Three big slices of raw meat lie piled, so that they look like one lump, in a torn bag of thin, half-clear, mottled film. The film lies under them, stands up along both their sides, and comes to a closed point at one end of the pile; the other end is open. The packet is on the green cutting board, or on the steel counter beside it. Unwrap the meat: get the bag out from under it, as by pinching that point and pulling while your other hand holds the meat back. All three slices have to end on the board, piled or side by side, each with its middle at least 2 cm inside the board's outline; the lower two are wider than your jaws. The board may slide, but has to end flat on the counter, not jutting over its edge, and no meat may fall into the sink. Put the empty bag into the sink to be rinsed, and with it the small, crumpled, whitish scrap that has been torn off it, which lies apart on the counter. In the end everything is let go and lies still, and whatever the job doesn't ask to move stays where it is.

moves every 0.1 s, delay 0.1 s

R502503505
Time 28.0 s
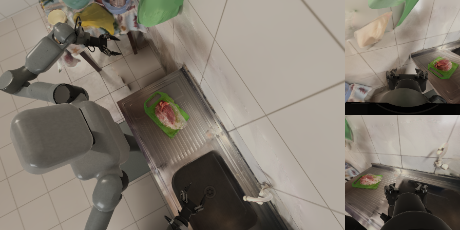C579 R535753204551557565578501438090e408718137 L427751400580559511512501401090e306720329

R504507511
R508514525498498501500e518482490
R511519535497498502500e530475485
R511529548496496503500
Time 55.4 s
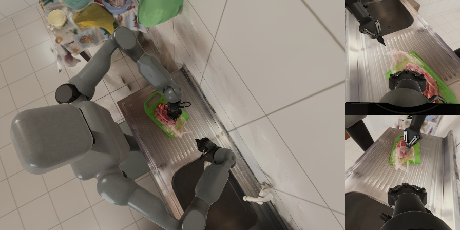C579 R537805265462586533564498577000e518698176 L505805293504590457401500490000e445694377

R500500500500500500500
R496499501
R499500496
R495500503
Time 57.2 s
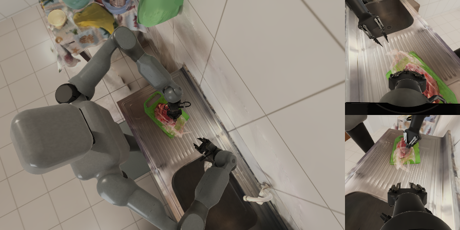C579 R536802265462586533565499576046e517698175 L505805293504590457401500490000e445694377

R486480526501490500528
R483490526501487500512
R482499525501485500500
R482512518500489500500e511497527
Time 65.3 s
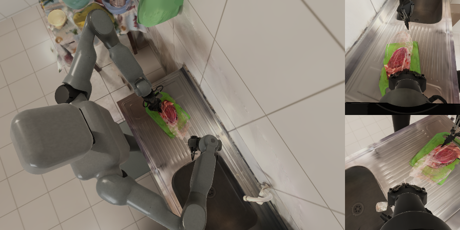C579 R525806258473596504505497600002e519687182 L484804309531590469428501431000e421681389

R514497463499507500499 L496503501e508489494
R513497465499507500499 L496503500e509487492
R512497470500506499499 L495502501
R509497479500504499499 L495502501
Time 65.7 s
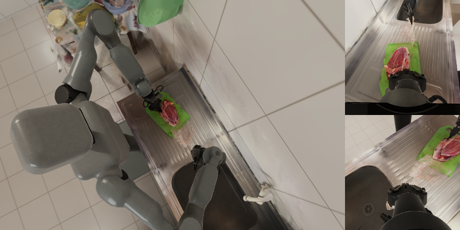C579 R530806245473596505514498599002e514689172 L484805309531590469428501431000e423678387

R506497487 L495502500
R503497496 L495502499e505494496
R501498499 L496502499e505494496
L497501499
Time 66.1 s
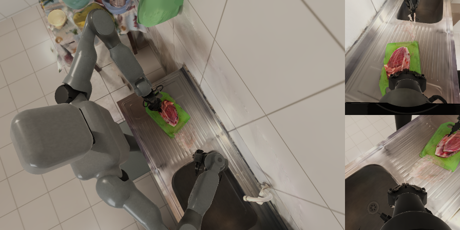C579 R532806240474596506517498599002e511689167 L484805310531590469428501430000e423677387

L497500499
L498500499
hold
hold
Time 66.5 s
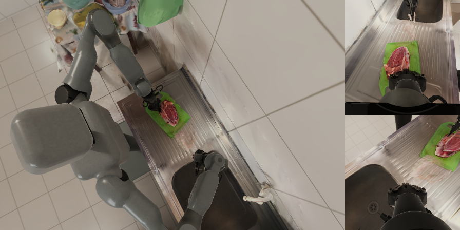C579 R532805240474596506516498599002e511690166 L483805310531590469428500430000e423676387

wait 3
R501498497501504501499 L498497500
R502496494502507502499 L497493500
R504491486503515504499 L495484501
R505486480504521506499 L495476501
R508483473505526507499 L492470505498501498514
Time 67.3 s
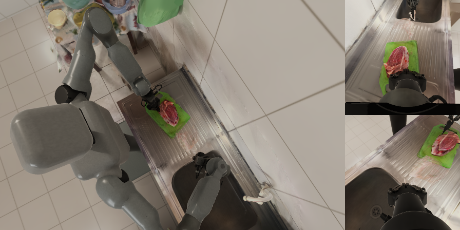C579 R532802237470595513530497595002e507691161 L481802311530590469428500430000e419673387

R509481471506530508499 L489468509497502497507e462475502
R510480469507531509499 L489468520496502495530e447479505
R509479469507531509499 L489469527494503494525
R511483465506531507499 L489471534493502493540
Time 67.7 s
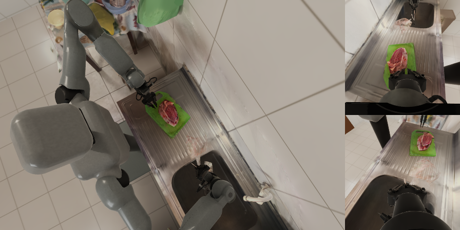C579 R534795225467589532565497576002e493699147 L475790316532588464426499433020e402666389

R512486461506530505499 L490471537492502492533
R514494450505529504499 L492473535493502492540
R516500442504529502499 L494476533494502493537
R517506435503529501499 L497482523496501495526e458520497
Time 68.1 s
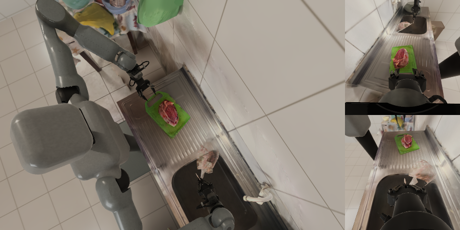C579 R538790208478585549590499544002e475711137 L469779330537580453422499437070e373670390

R517508432503528500499 L501488517498500496512e472517498
R515517436502524500499e471502492 L502493507
R512525441500521501499e482491494 L503496504
R506541450497515502499 L502497500
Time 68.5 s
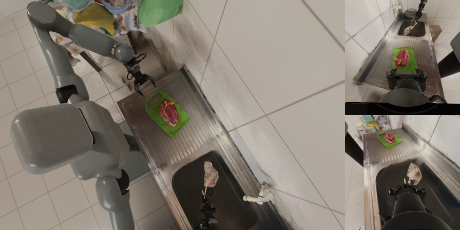C579 R546794184497583556600497509002e461718133 L468776335539577450422499437088e363675389

R505551460496511501499 L503497500
R502557471494507502499 L503498500
R502557478493505502499e525483504 L503498500
R502552486493503502499e530481506 L502498500
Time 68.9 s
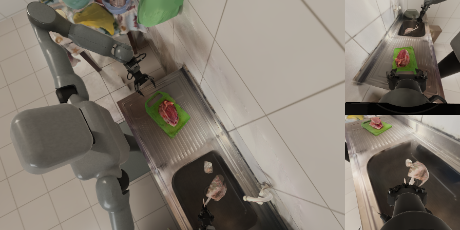C579 R549814170505586551600497494002e462715133 L468775335540577450422499437088e362675389

R497551486491501503499
R498541492492500502499
R499533496492500502499
R501521498495500501499
